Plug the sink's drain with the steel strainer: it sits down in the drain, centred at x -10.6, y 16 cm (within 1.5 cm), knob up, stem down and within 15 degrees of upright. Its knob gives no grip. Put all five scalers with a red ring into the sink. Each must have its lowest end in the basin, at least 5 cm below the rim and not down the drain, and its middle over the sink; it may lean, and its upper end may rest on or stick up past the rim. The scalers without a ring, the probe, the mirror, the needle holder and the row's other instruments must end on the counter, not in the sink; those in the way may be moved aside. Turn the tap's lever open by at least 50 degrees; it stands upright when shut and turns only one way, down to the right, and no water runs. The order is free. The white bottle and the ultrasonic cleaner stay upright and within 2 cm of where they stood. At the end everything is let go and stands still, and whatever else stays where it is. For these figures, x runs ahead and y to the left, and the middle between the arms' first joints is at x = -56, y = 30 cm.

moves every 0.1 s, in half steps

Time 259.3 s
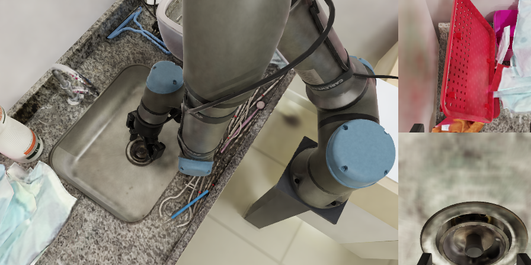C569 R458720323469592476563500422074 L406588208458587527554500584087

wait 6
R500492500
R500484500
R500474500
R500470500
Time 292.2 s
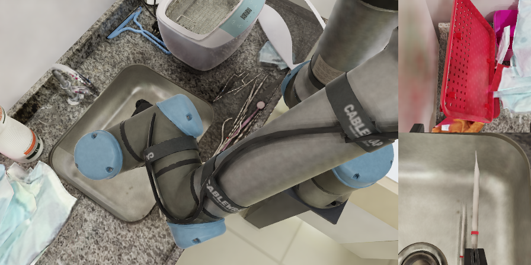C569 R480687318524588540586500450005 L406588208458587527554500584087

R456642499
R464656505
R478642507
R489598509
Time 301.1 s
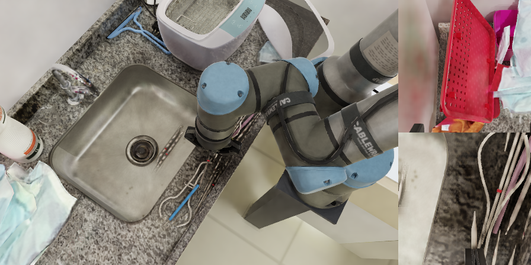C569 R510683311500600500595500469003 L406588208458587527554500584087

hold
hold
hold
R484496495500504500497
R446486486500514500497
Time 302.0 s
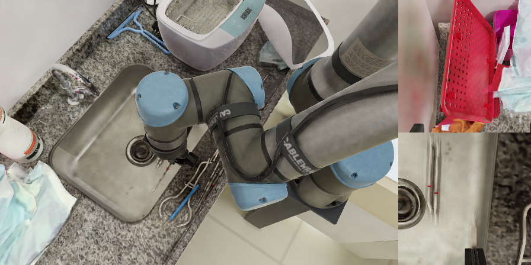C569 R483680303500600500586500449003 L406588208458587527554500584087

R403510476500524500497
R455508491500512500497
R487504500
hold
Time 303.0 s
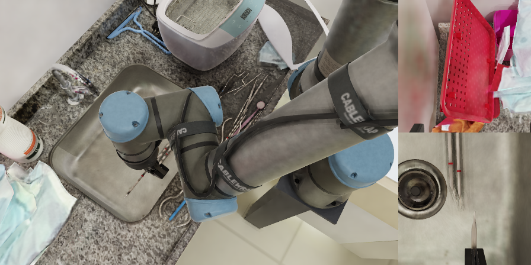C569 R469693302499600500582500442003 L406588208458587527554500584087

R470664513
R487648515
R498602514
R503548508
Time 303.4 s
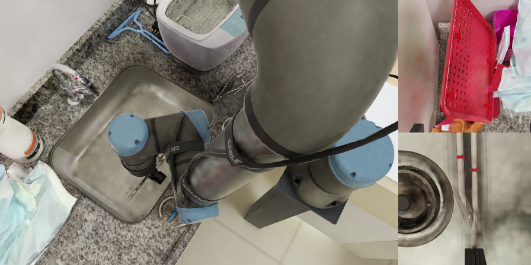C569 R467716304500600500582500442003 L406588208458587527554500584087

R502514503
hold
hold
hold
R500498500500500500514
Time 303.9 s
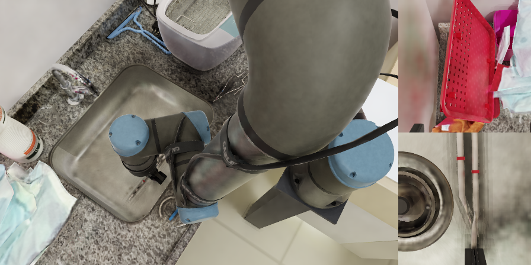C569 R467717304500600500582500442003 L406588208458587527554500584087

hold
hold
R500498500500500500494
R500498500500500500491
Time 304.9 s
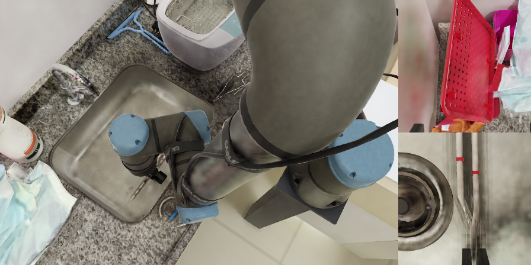C569 R467716305500600500582500442008 L406588208458587527554500584087

R526424523
R543394533500498500500
R561378539
R575376541
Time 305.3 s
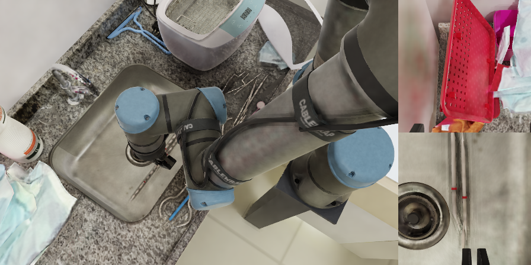C569 R475697311500600500582500443008 L406588208458587527554500584087

R583386542500498500500
R582404538
R572430531
R547458519
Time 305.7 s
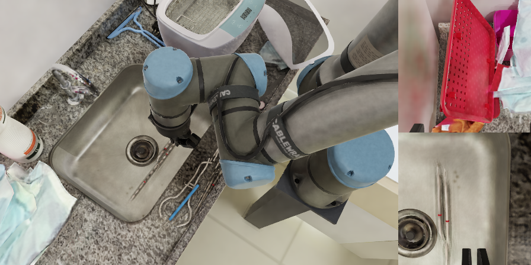C569 R489680317500600500583500444008 L406588208458587527554500584087

R522482508
R506496501
hold
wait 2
R525500519
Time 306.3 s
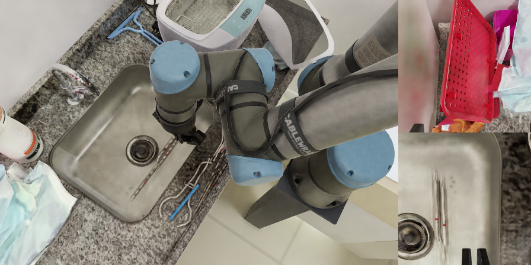C569 R491679318500600500583500444008 L406588208458587527554500584087

R587502564500498500500
R669510607
R719526613
R715538584500498500500
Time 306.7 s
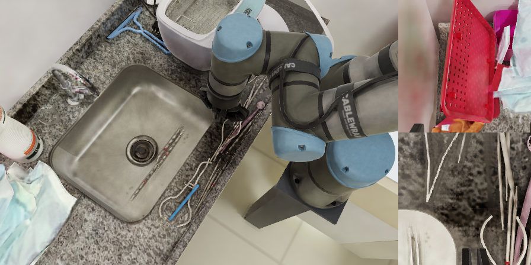C569 R520682335500600500583500445008 L406588208458587527554500584087

R654536548
R573518519
R518506504
hold
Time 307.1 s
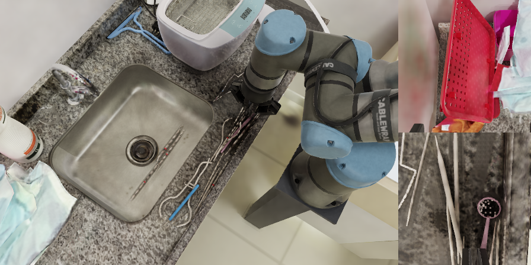C569 R535685339500600500584500445008 L406588208458587527554500584087

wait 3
R505506506500500500492
R510514513500500500492
R513518517500500500492
R512518516
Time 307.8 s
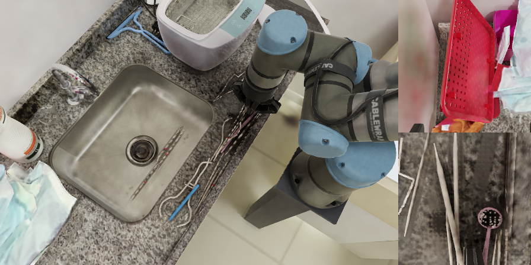C569 R536687341500600500584500445000 L406588208458587527554500584087

R507514512
R503512508
R502508503
R501506502
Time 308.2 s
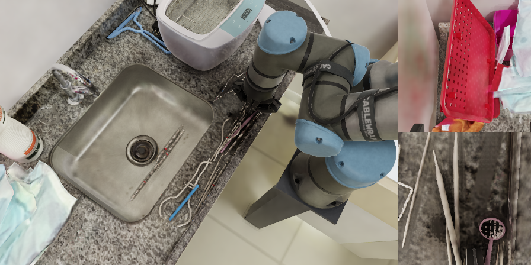C569 R537689342500600500584500446000 L406588208458587527554500584087

R501506502
R500504500
R498504501
R497502502
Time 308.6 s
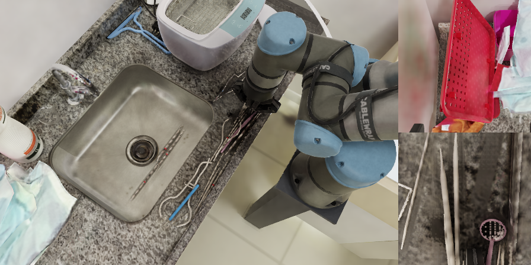C569 R536690342500600500584500445000 L406588208458587527554500584087

R494502505
R491498507
R489498509
R489500509
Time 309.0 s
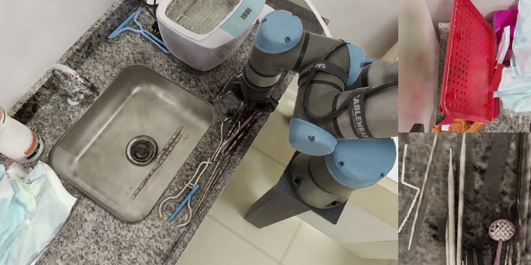C569 R535690343500600500584500446000 L406588208458587527554500584087

R489500509
R489500509
R494498505
R497498502
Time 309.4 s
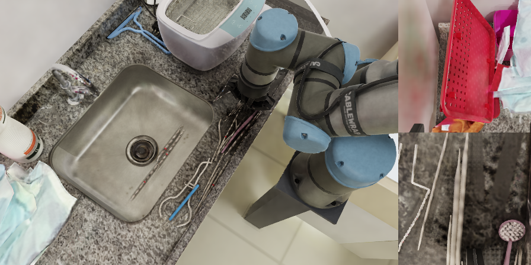C569 R533690344500600500584500446000 L406588208458587527554500584087

R502494499
R502488499
R499482496500500500514
R495478494500500500506
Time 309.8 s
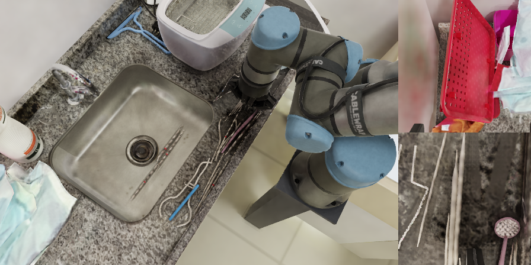C569 R534688344500600500584500445007 L406588208458587527554500584087

R491478489500500500506
R489478489500500500494
R492486493
R496492498
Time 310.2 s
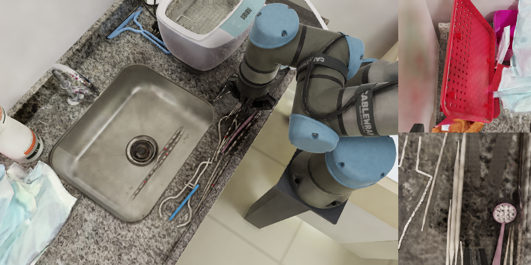C569 R532685342500600500584500445006 L406588208458587527554500584087

hold
hold
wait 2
R487502487492496503500
R465504454479488512500
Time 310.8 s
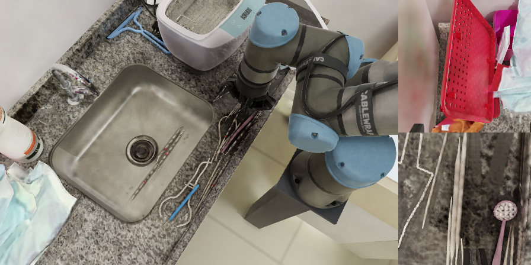C569 R531685340499600497585499447006 L406588208458587527554500584087

R444504427466480519500
R447500432469482519500
R472500464483490511500
R491500492495498504500
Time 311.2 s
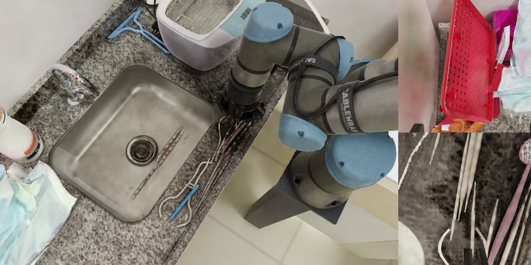C569 R523685330491598481589500455006 L406588208458587527554500584087

hold
hold
hold
hold
R498502497509500495506
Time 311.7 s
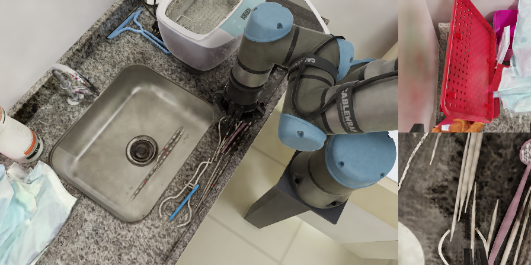C569 R523685331491598482589500455006 L406588208458587527554500584087

R495504494517500492506
R493504491520500490506
R495504494512502493500
R498504494511502494500
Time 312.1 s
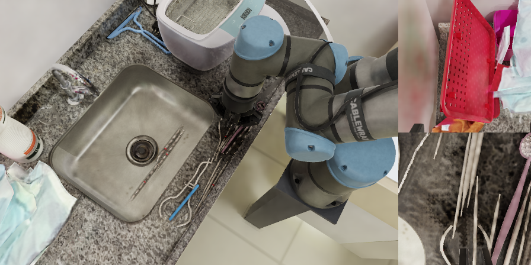C569 R522686329496600492589500454012 L406588208458587527554500584087

R498506494509500495500
R498506494511500494500
R496506495511500494500
R498506494509500495500
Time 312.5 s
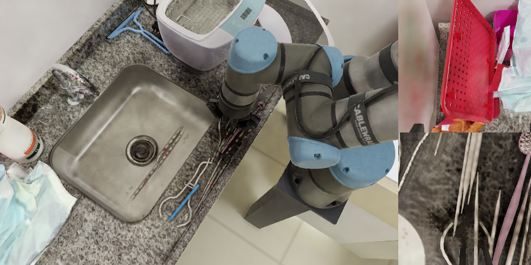C569 R521687329499600498589500454012 L406588208458587527554500584087

R499506496506500495500
R500506497
R502506499
R499506498
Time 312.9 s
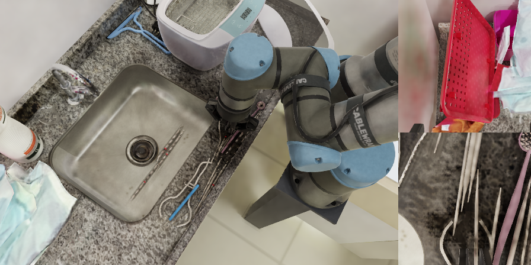C569 R521688328500600500589500454012 L406588208458587527554500584087

R500506497
R499506498
R502504499
R501506502
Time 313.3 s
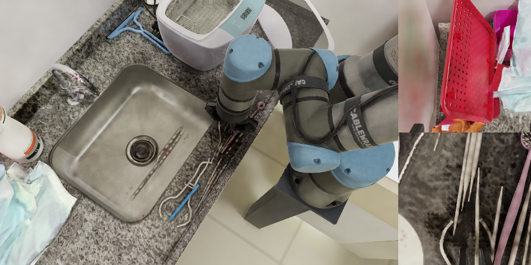C569 R521688328500600500589500454012 L406588208458587527554500584087

R503506500
R501506502
R503506500
R501506502
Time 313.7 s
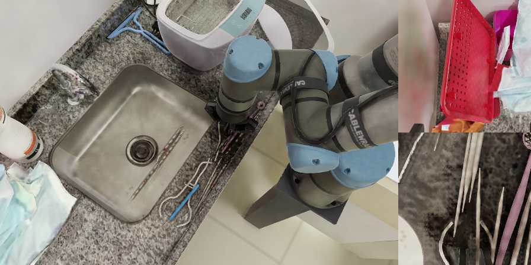C569 R521689328500600500589500454012 L406588208458587527554500584087

R504506502
R507506502
R507506502
R506504501
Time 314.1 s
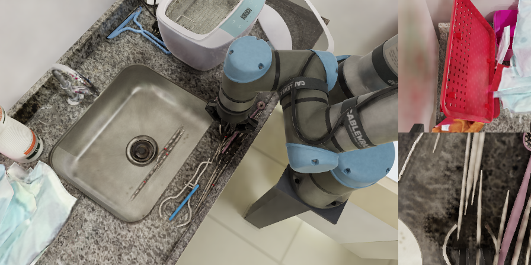C569 R521690328500600500589500454012 L406588208458587527554500584087

R503502500500500500488
R503502500500500500488
R500502500500500500488
hold
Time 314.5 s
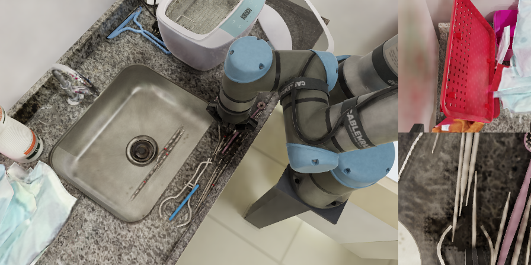C569 R521690328500600500589500454002 L406588208458587527554500584087

hold
hold
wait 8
R503498500503500498498
R503494500508500497498
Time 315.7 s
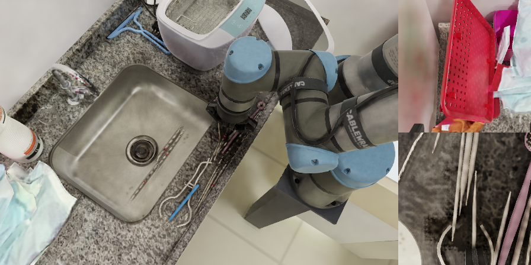C569 R521690328501600501589500454002 L406588208458587527554500584087

R502490503511500494498
R500488503512500496498
R501490507511500494498
R503490508509498495498
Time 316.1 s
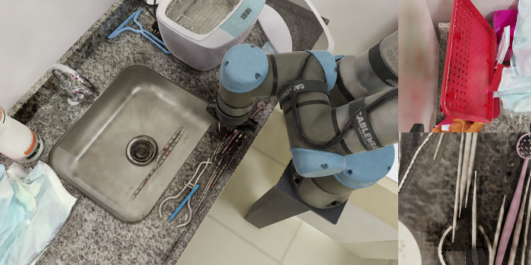C569 R522688329505600508589500454002 L406588208458587527554500584087

R506492518508500497498
R510494523
R507498519
R508498517
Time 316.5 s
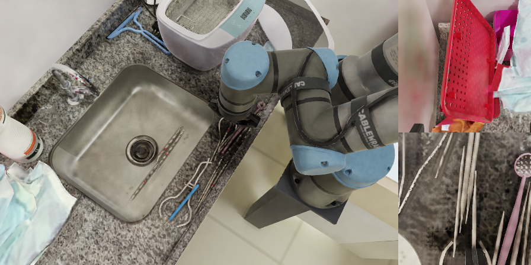C569 R524687333506599511589500454002 L406588208458587527554500584087

R507498515
R510498520
R505498514
R504498512
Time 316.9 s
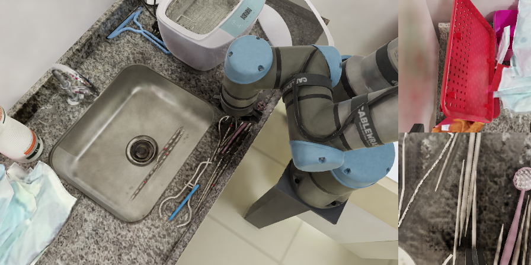C569 R525687335506599511589500454002 L406588208458587527554500584087

R504498512
R505496514
R504496512
R502496509
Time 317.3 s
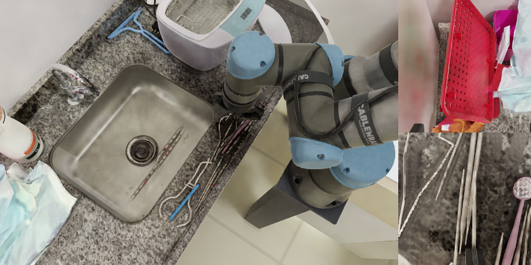C569 R526687337506599511589500454002 L406588208458587527554500584087

R502488509495500504498
R502480509488500507498
R502472506482500509498
R501474502482500509498
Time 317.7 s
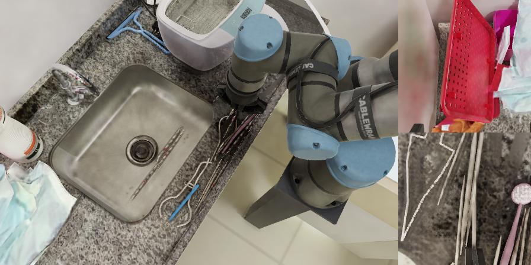C569 R527684339502600503589500454002 L406588208458587527554500584087

R500482500489500506498
R500492500
hold
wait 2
R475494497
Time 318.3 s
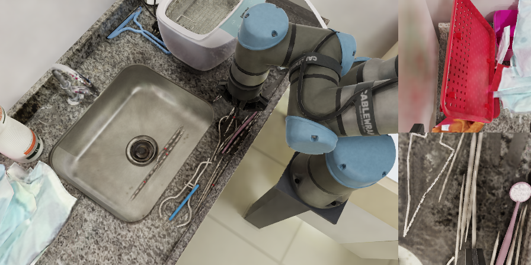C569 R527682339500600500589500454002 L406588208458587527554500584087

R418486480500506500498
R348482454500510500498
R306488425500514500498
R313502412500512500498
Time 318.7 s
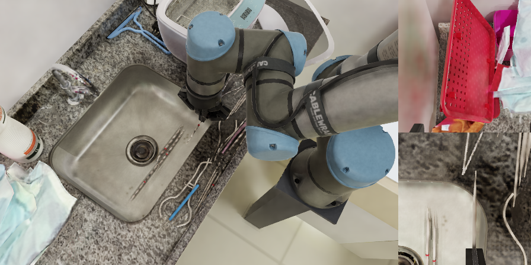C569 R500679329500600500586500448002 L406588208458587527554500584087

R367508426500510500498
R439508461
R484502489
hold
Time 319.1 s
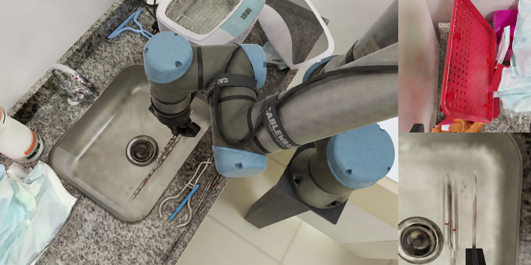C569 R488680322500600500584500446002 L406588208458587527554500584087

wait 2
R494510499
R482534499
R465570497
R455602497
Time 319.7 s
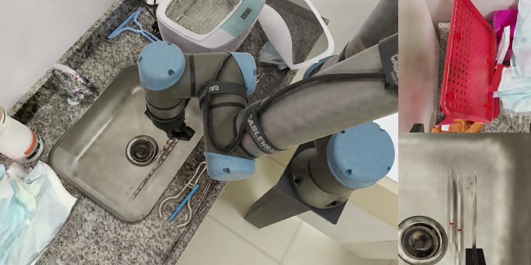C569 R484688322500600500584500446002 L406588208458587527554500584087

R456624499
R466632499
R477626500
R488604501
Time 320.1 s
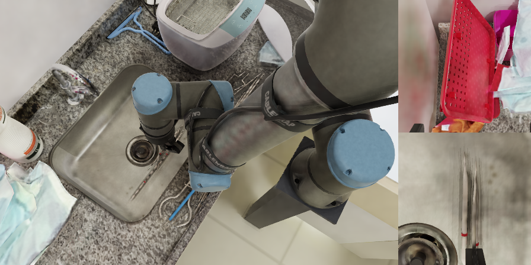C569 R478711322500600500584500446002 L406588208458587527554500584087

R496570501
R498532501
R500508500
hold
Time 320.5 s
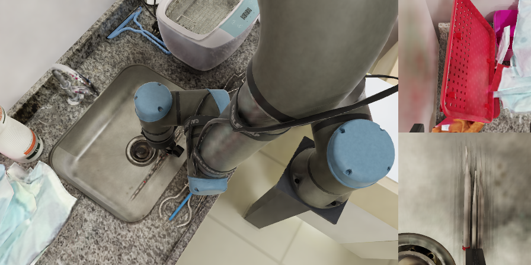C569 R477717322500600500584500446002 L406588208458587527554500584087

hold
hold
R500498500500500500540
R500496500500500500540
R500498500500500500540
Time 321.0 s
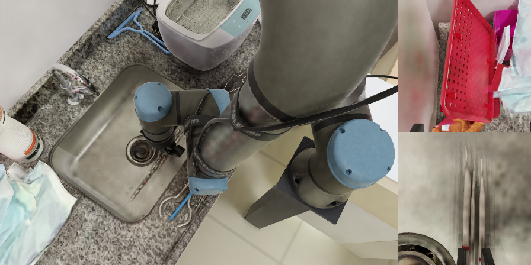C569 R477717322500600500584500446022 L406588208458587527554500584087

R500498500500500500537
R500500500500500500523
R500500500500500500511
hold
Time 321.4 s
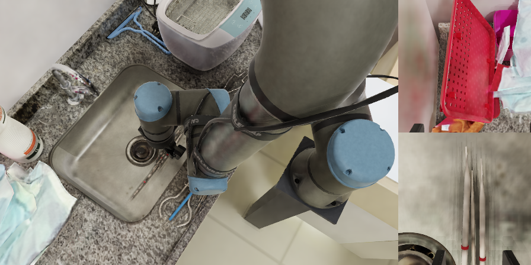C569 R477717322500600500584500446052 L406588208458587527554500584087

hold
R499496498
R494486492505500496500
R489470483507502492500
R484452472511502489500
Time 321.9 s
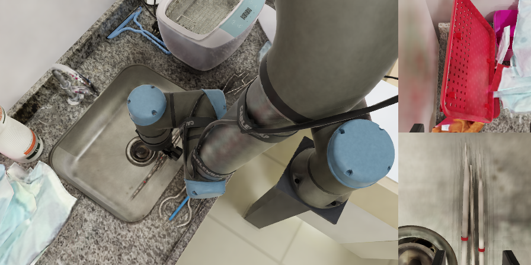C569 R476714320503600503584499445052 L406588208458587527554500584087

R484436467513502487500
R485422461517500487500
R489408460519500485500
R495400461520498487500
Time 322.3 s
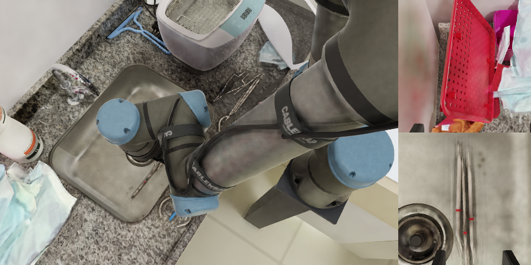C569 R474699313513598513583497444052 L406588208458587527554500584087

R502396463521498488500
R508400468519498493500
R512410473518498494500
R511428481514498495500
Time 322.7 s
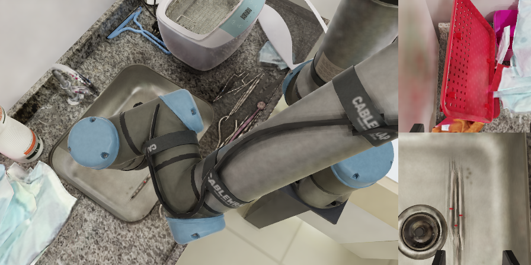C569 R476682308518595525584499445052 L406588208458587527554500584087

R509454488508498497500
R504478495
R502494499
hold
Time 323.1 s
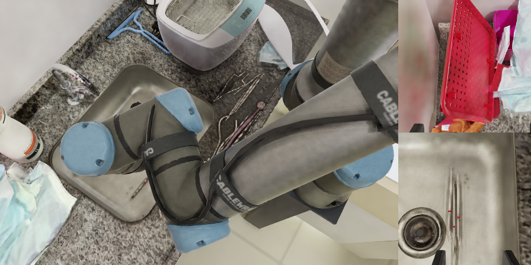C569 R477678307518594528584500446052 L406588208458587527554500584087

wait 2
R521502488502500499500
R577506463505500494500
R650512439511500489500
R701520443515500486500
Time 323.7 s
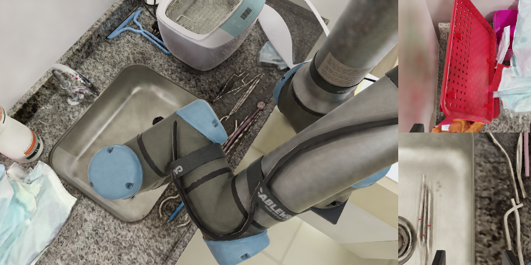C569 R494679300523592532584498446052 L406588208458587527554500584087

R709528472519500488500
R679530503521500491500
R618522515516500495500
R554510511509500498500
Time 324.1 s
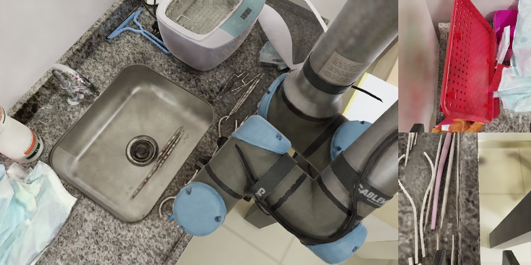C569 R522684300527587542584500446052 L406588208458587527554500584087

R514502505
hold
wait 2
R506506508
R513512517
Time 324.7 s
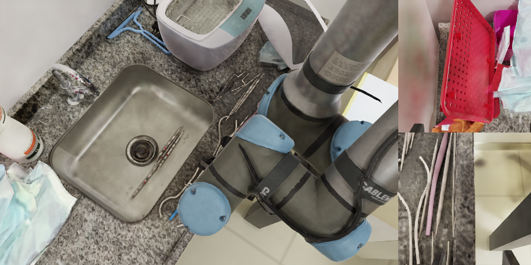C569 R524684301527586542584500446052 L406588208458587527554500584087

R518516524
R517514522
R516514521
R517514522
